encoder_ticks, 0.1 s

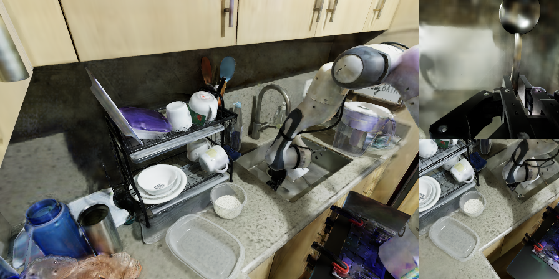R joints -23 46 4 -126 18 172 -29, 469 -164 -103, 3 9 -100, 17 98 9, 11. Camera 212 598 659, 57 -64 -52, -75 -66 -1
1788,2575,2090,612,2255,4011,1715,11

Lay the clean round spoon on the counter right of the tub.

1799,2500,2074,557,2250,3983,1721,0
